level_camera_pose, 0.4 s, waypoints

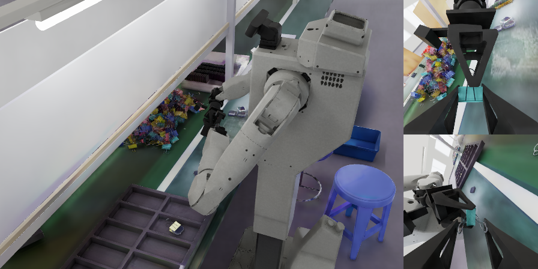R 43 1193 1811, -20 36 -91, -38 83 41, 50. L 35 1197 1788, -19 47 86, 89 45 -5, 42. Camera 1304, 0 56 83, 100 0 0
R511798703480536409462583541050 L509799697481547586589545495042

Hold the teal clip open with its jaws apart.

R509796705479535409462583541049 L509800697481547586589545495000
